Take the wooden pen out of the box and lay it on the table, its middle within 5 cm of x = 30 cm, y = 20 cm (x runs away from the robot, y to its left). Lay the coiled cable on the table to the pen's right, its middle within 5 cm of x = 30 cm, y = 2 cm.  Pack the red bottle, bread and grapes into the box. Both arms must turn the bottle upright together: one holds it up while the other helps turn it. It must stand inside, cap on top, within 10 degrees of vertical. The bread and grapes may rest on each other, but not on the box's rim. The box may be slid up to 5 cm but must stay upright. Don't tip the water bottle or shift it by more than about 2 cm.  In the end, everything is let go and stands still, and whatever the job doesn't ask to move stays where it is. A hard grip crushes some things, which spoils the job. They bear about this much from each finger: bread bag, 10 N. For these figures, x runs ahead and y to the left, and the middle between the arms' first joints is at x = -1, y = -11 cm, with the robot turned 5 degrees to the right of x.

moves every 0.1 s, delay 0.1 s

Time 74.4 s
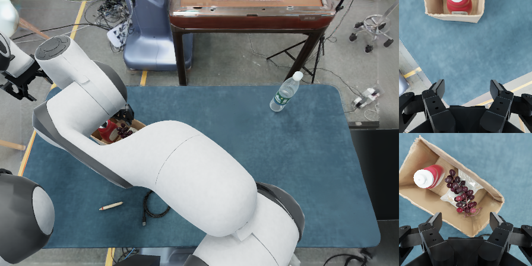C567 R434660321501600500600499509072e519588237 L369652349494600503450500413068e426570240

done
